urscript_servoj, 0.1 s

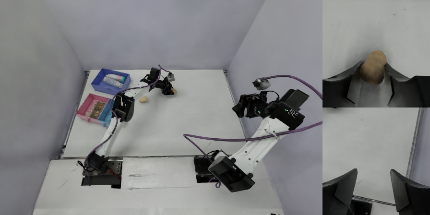R joints -49 59 78 -73 -45 -45, 209 -391 300, 80 16 -57, 20 -98 1, 61. L joints -29 160 138 -16 53 28, 508 -115 40, 3 -93 -37, -100 -6 6, 34. Camera -125 2 855, 52 -3 -86, -3 -100 2
servoj([-0.8598, 1.0357, 1.3560, -1.2824, -0.7887, -0.7874]) # right
rq_move(75) # right
servoj([-0.4976, 2.7949, 2.4066, -0.2834, 0.9213, 0.4917]) # left
rq_move(156) # left

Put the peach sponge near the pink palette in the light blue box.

rq_move(74) # right
servoj([-0.4731, 2.6583, 2.3563, -0.4229, 0.9461, 0.5846]) # left
rq_move(255) # left
